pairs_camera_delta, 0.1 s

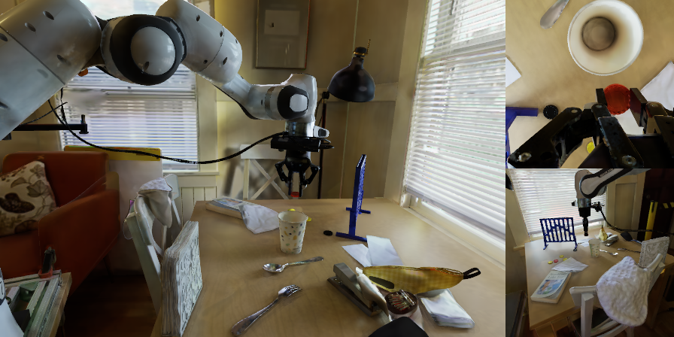R 134 72 885, -2 97 23, -94 -10 33, 29. Camera 440, 2 -97 -23

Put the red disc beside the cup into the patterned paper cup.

position x=-11 y=+11 z=-27 rotation rx=-0.6 ry=+5.0 rz=+1.0 grip=-29
